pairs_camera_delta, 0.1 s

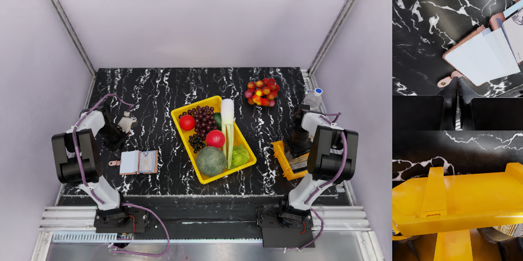R 402 103 1024, 28 55 79, 25 75 -61, 38. L -324 97 1013, 20 48 86, 83 38 -41, 0. Camera 963, -1 -50 -86

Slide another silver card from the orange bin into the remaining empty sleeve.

R: position x=+1 y=-3 z=+0 rotation rx=+0.1 ry=+0.0 rz=-0.3 grip=+1
